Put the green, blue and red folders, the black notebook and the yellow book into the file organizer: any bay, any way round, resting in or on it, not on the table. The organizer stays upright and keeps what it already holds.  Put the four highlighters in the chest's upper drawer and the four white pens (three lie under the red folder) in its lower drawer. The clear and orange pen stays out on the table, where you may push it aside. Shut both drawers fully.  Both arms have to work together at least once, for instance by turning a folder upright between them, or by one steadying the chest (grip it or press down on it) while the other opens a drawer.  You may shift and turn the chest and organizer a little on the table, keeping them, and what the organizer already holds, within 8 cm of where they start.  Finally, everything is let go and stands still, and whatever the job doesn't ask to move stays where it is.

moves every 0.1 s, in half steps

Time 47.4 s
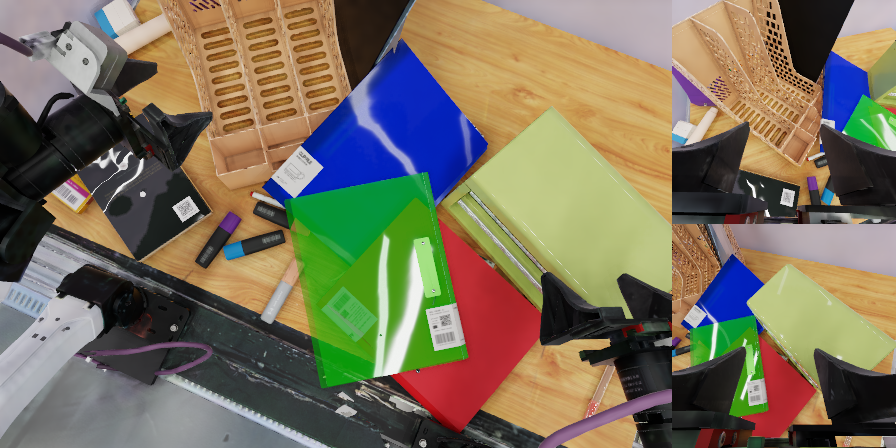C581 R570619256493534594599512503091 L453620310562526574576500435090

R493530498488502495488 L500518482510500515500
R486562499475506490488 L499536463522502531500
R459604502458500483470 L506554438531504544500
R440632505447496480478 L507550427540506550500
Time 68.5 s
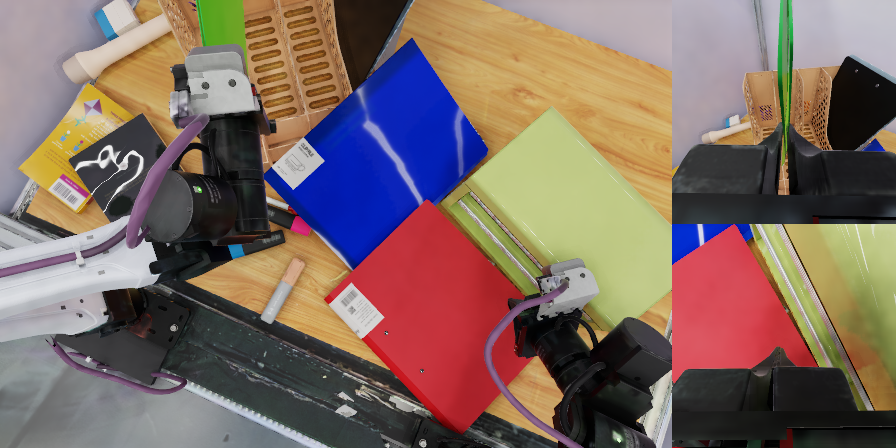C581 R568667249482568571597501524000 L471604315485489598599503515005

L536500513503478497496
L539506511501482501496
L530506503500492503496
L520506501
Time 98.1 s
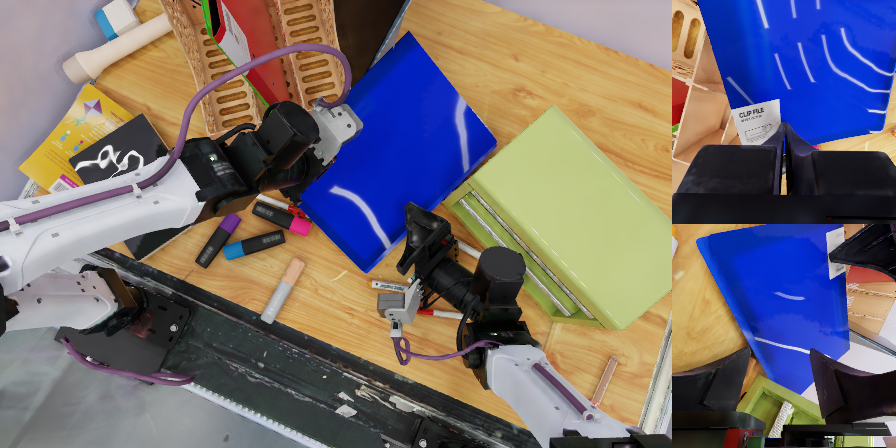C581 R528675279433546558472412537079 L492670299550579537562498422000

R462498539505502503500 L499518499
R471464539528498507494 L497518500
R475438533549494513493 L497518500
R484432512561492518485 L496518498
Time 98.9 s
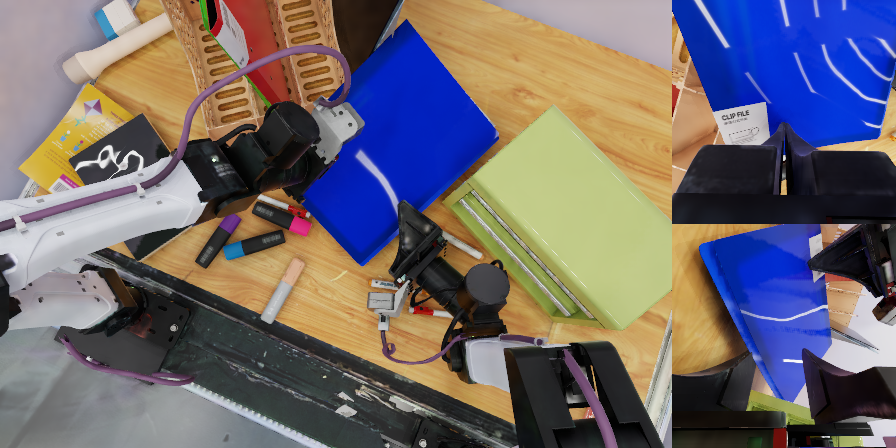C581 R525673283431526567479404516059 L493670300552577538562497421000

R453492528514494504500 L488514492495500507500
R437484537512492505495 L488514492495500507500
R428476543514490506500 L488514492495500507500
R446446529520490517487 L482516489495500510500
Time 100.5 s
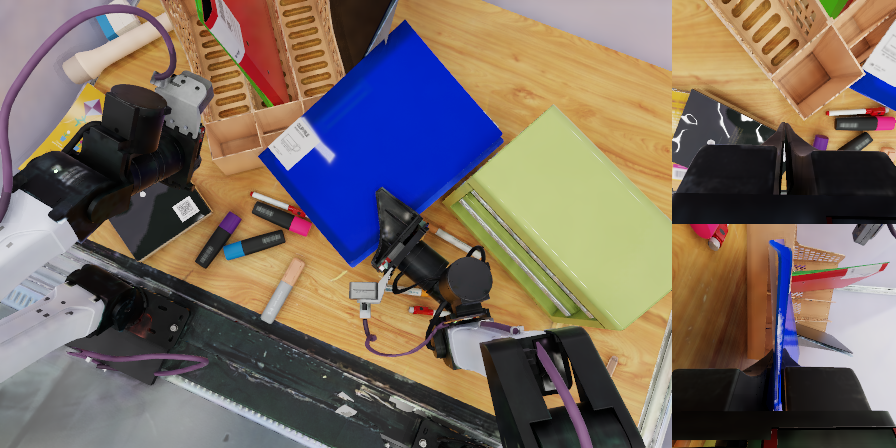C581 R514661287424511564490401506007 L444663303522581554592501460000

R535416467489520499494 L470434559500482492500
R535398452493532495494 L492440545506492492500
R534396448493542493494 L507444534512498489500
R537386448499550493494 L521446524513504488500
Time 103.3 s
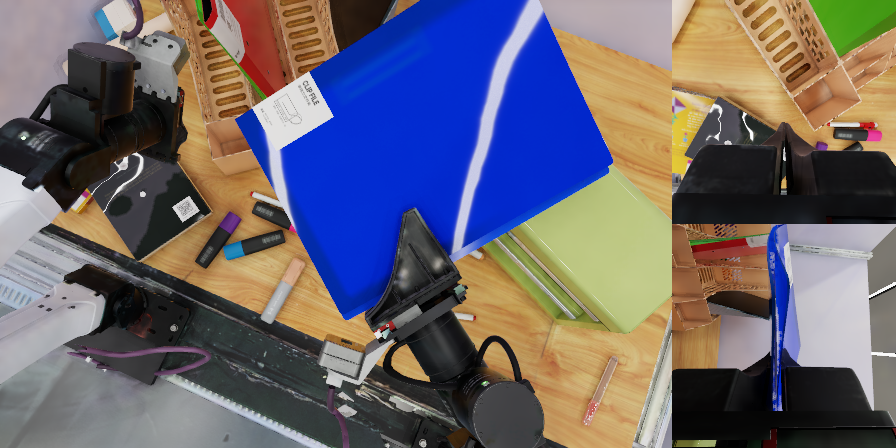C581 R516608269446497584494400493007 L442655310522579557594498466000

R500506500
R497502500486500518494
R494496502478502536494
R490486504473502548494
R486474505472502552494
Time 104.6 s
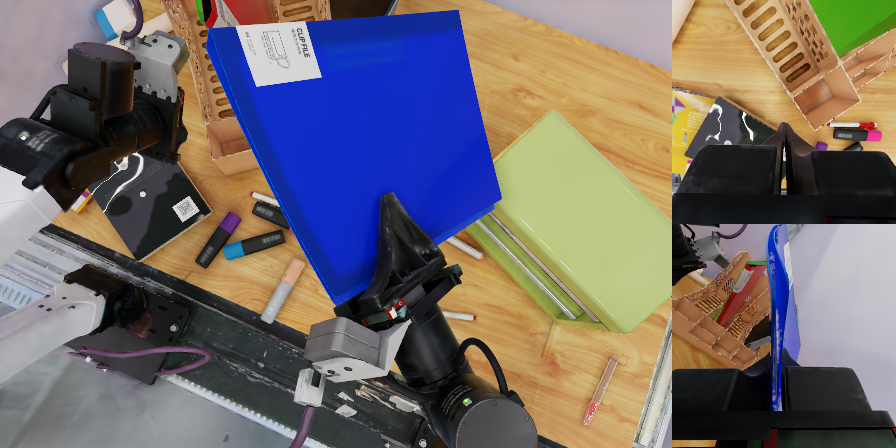C581 R508597271452488587563426524007 L442655310522579557594498466000

R482482513462500571494
R485484513463500570494
R486486515464500567494
R488488516465500566494
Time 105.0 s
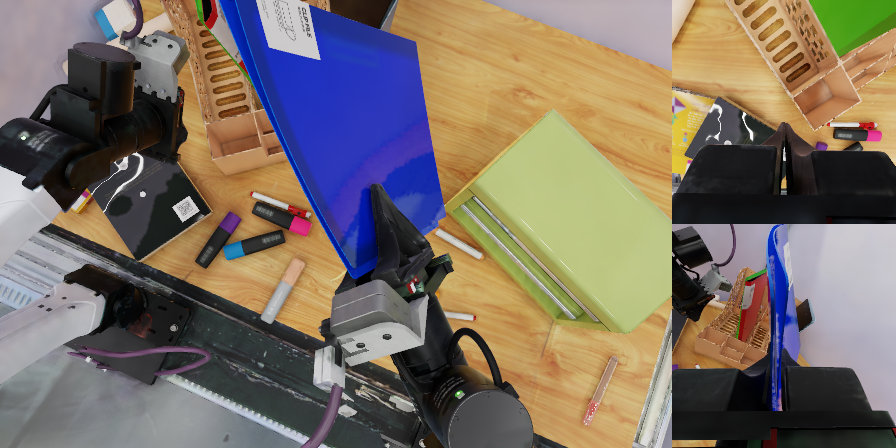C581 R506595274456487589582453533007 L442655310522579557594498466000

R490492519465498566494
R492496521465498563494
R496504525467498562494
R501506531467500559494
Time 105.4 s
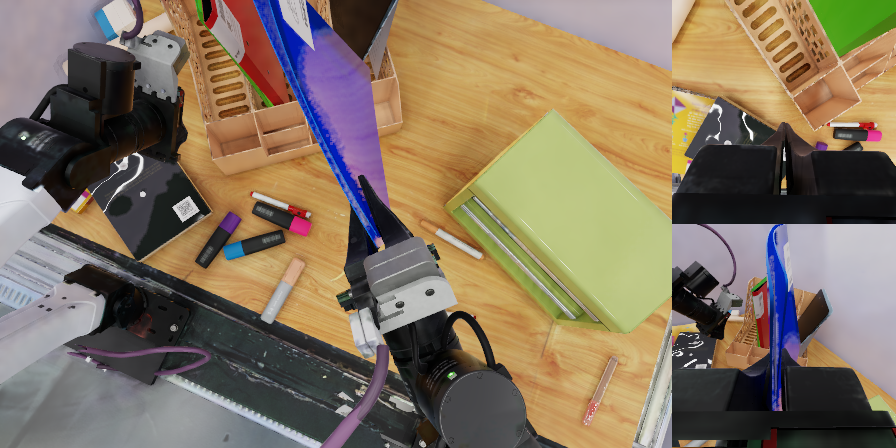C581 R503596276459489590590482539007 L442655310522579557594498466000

R508514536470500554494
R508516536473500551494
R511514533481500541494
R510508532488498538494
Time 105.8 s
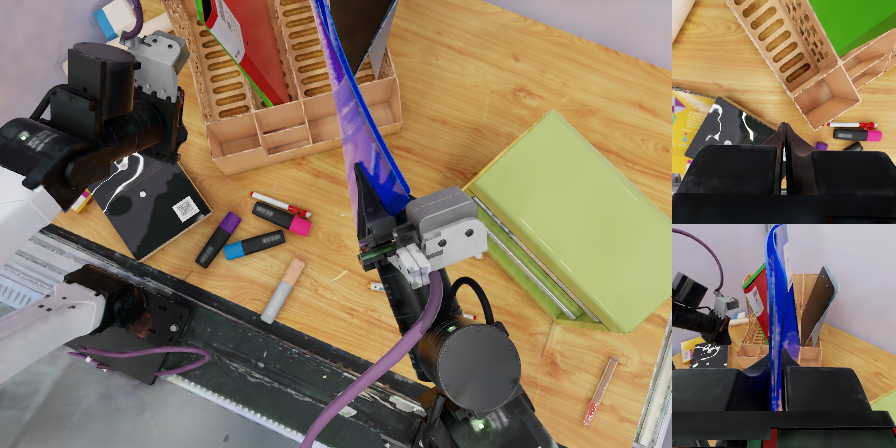C581 R506602282464494593593505536007 L442655310522579557594498466000

R496490549500498527494
R481478565510498520494
R461474594516496515494
R447460612522494515494
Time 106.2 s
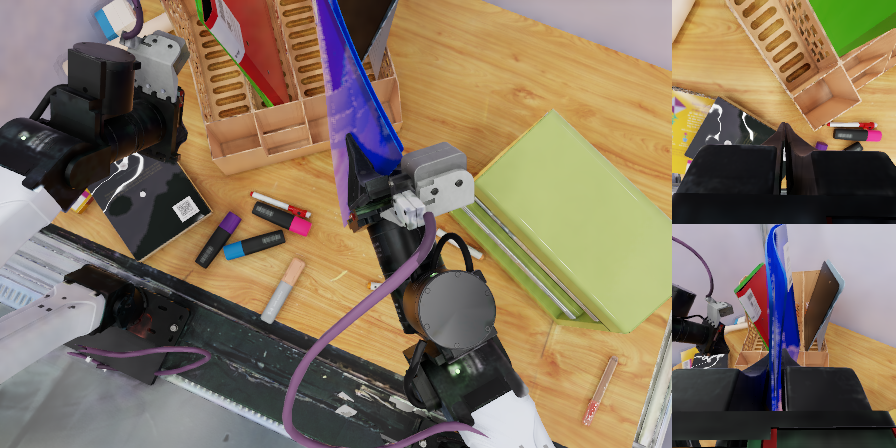C581 R502606293465493593593510536007 L442655310522579557594498466000

R451448619530494519494
R459442617536496519494
R471446609537496521494
R478450605539496519494
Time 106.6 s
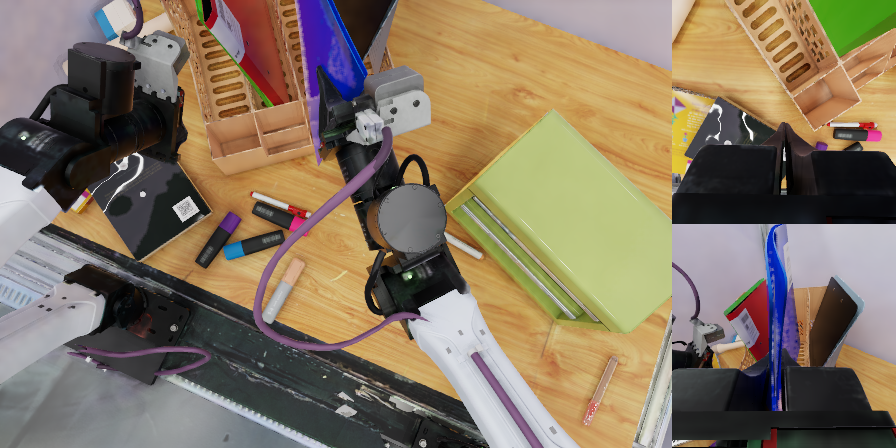C581 R495607313465481592592511537007 L442655310522579557594498466000

R486458601536496519494
R487466597532496517494
R493470579523496514494
R496472562516496512494
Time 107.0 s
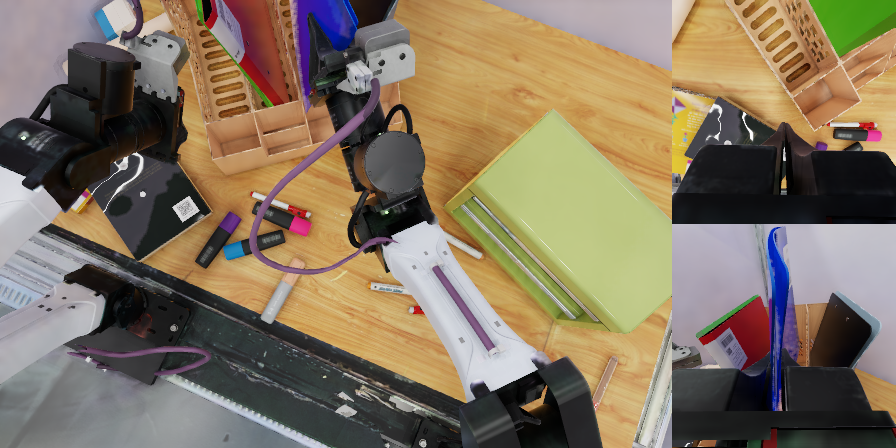C581 R492608329467469589592511538007 L442655310522579557594498466000

R501472534509496508494
R503476519505496506494
R504478507502496506494
R504478504502496506494
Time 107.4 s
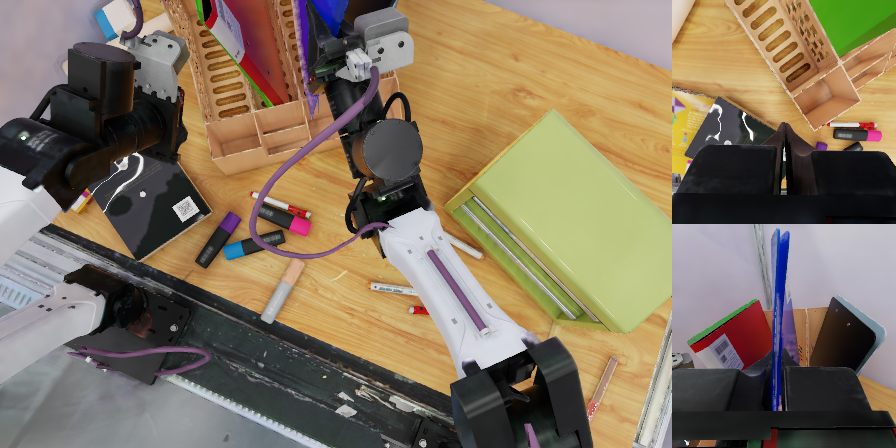C581 R492608331467467588592511539007 L442655310522579557594498466000

R504500513497496505494
R503522521491494505494
R502550533481496503494
R502576538473496500494
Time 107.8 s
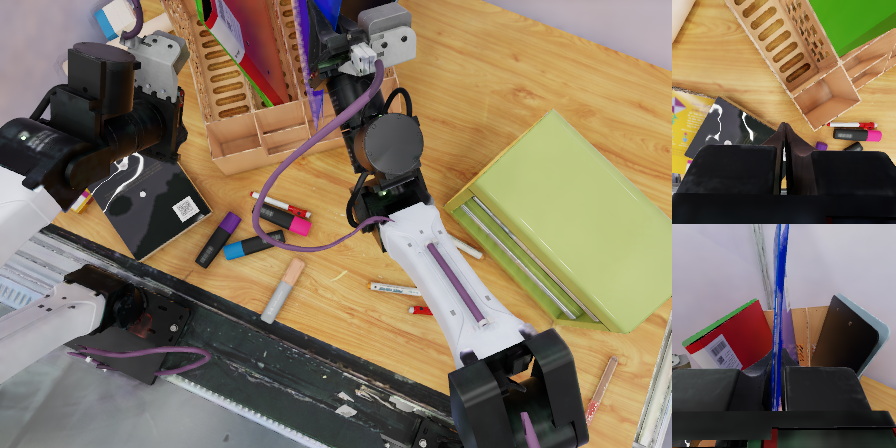C581 R492609334467467588591513539007 L442655310522579557594498466000

R500586545466498495494
R497606551458498492494
R494618551457498490494
R494630548455498489494
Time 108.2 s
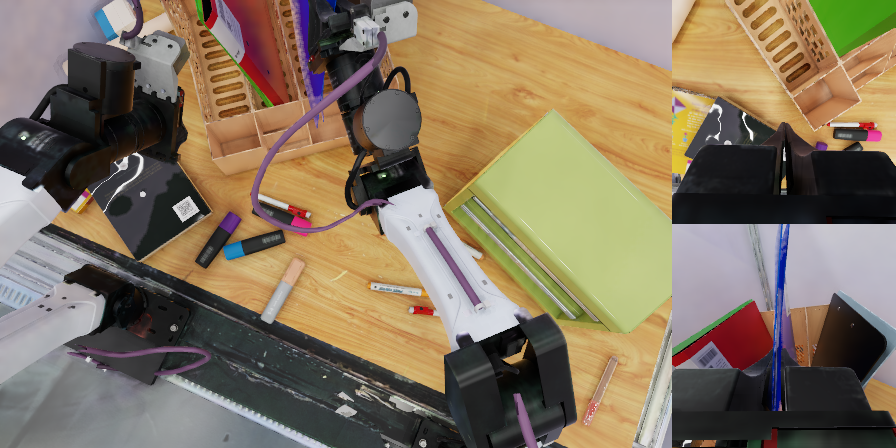C581 R492609339467469589591516539007 L442655310522579557594498466000

R495644539455498486494
R495656537454498485494
R494666532453498483494
R494674532450498483494
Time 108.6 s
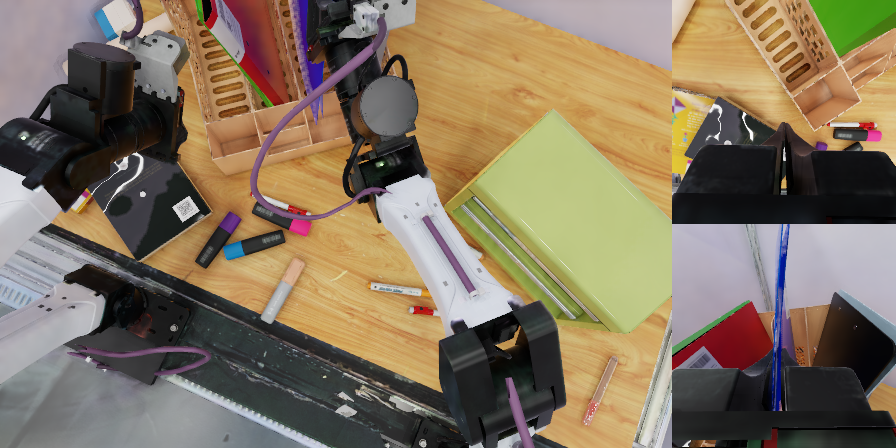C581 R491610342467469589590518539007 L442655310522579557594498466000

R494672527451498482494
R496668522451498482494
R498668518451498482494
R496666517451498482494
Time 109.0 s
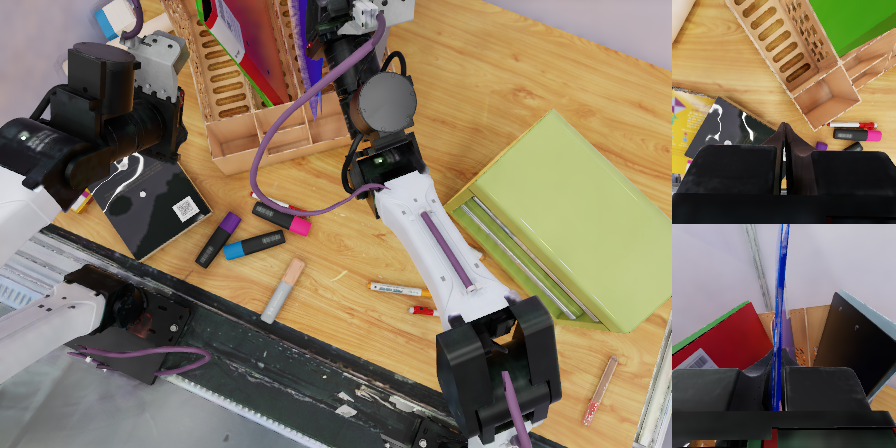C581 R491610343467469589590518539006 L442655310522579557594498466000

R496668517451498482536
R496670517451498482536
R498662515453498483531
R503600503468498488500
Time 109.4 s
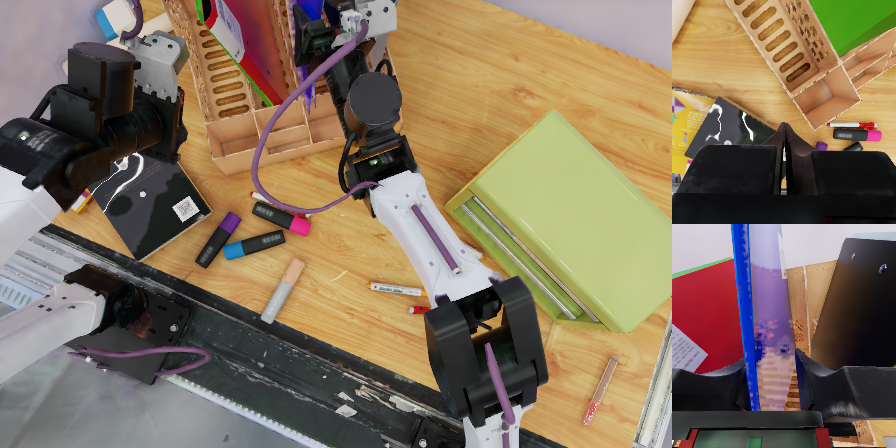C581 R490631346465487593591519537041 L442655310522579557594498466000

R507534496483500493500
R509490495493500498500
R507480493
R505476493
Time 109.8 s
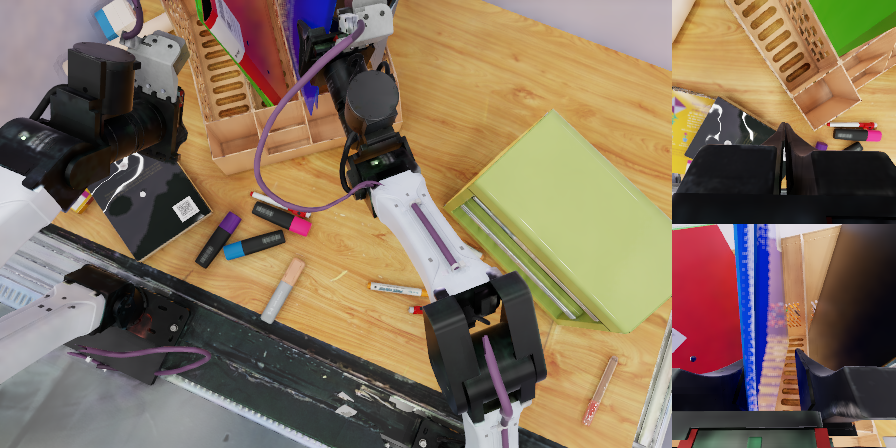C581 R490637346464495593591519536041 L442655310522579557594498466000

R502468493
R502462493505500503500
R502462496508500503500
R501476499505500503500
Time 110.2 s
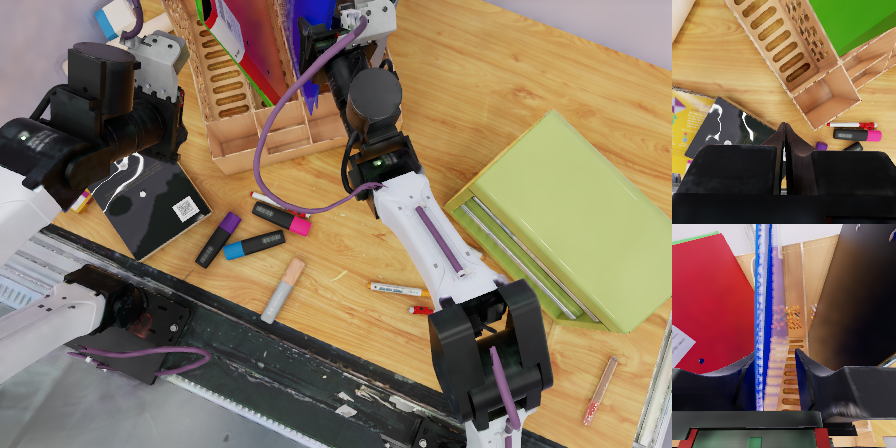C581 R491633345464493593591519536041 L442655310522579557594498466000

R500492500
R499504501
R499506501
R499504501
R500506503
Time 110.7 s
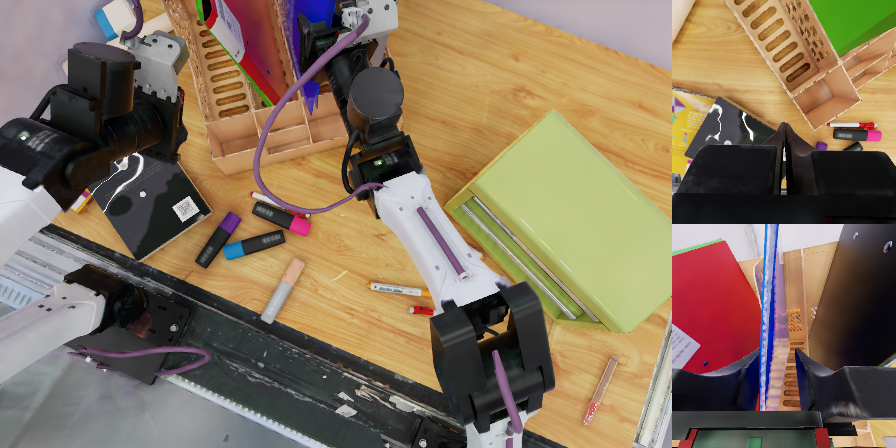C581 R491632345464492593591519536041 L442655310522579557594498466000

R500506503
R499508501
R499510501
R500510503
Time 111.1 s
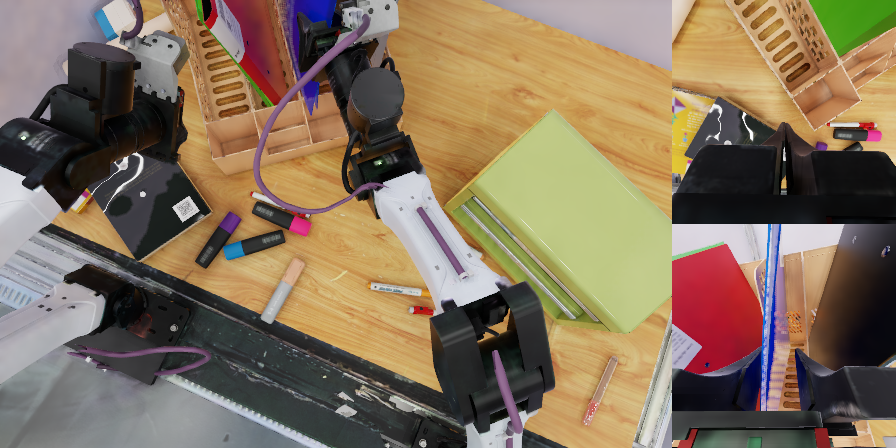C581 R491631345464491593591519537041 L442655310522579557594498466000

R500510503
R499512501
R507500475501502499500 L472502490494490502500
R516490448504502502500 L444504480487482504500
R525486416 L402500475481464503500
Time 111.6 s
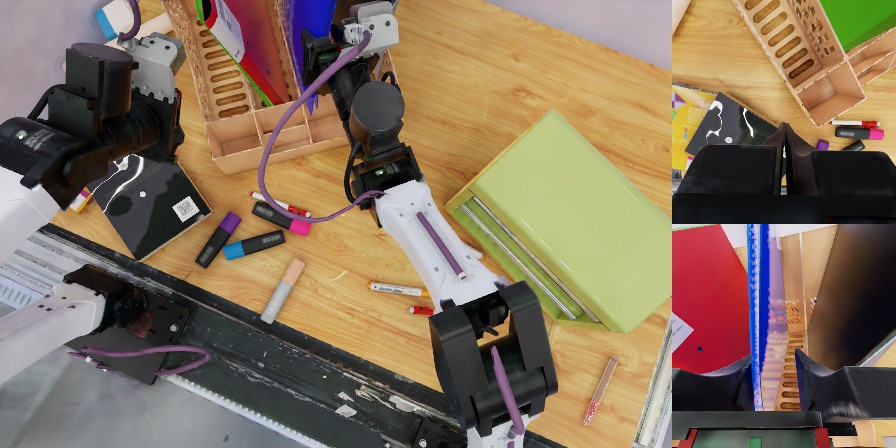C581 R492639341464496593591519536041 L439656309519581555595498470000

R527448398508500503500 L370490474479450503500
R529434388506500498500 L353482476480442502500
R532444386500502492500 L351478474480440502500
R540492376475500472508 L356482473480442502500
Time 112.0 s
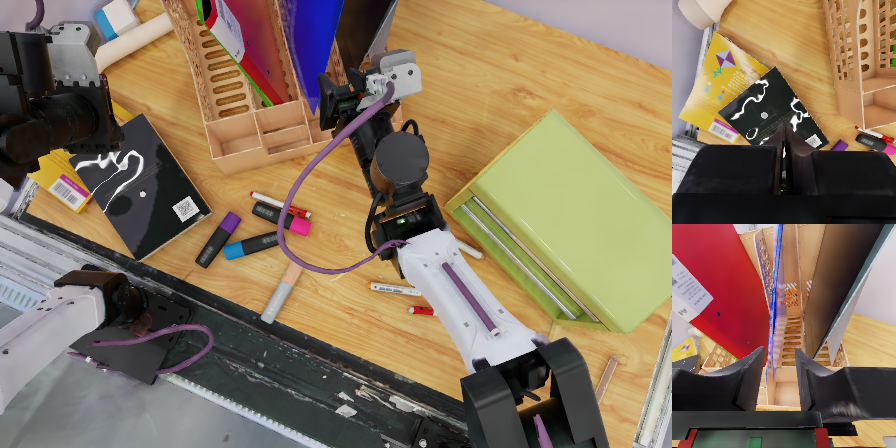C581 R499636324464500593592519535042 L415652308500585552600498504000

R546544368449500449508 L361486474479446500500
R558566370436506434512 L381494478479454500500
R573574371432512427507 L399498480482462500500
R586576377435524421510 L425498482486472499500
